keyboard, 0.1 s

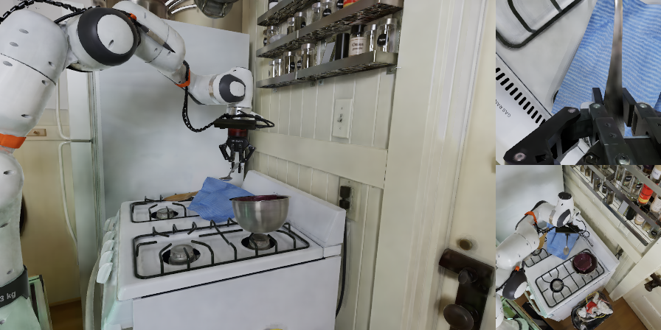R -35 179 976, -2 100 -4, -98 -1 20, 21. Camera 340, 1 16 99, 100 -4 0

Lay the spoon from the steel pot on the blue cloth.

> a3 f8 w11 e3 x20
